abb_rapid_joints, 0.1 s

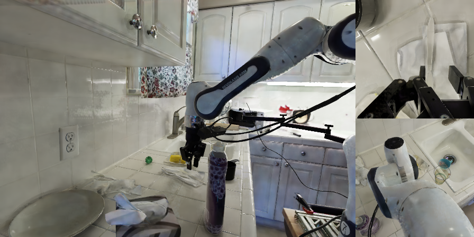R joints -7 6 -10 -124 3 131 16, 532 -156 260, 0 0 -100, 58 82 0, 33. Camera 449 572 575, 20 -97 -16, -98 -21 3
MoveAbsJ [-6.9,6.4,-10.0,-123.8,3.0,130.9,15.9], vmax, fine, tool0;
g_MoveTo 33.3;

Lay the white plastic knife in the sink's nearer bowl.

MoveAbsJ [-7.1,6.9,-10.0,-124.5,3.3,132.1,15.5], vmax, fine, tool0;
g_MoveTo 33.7;
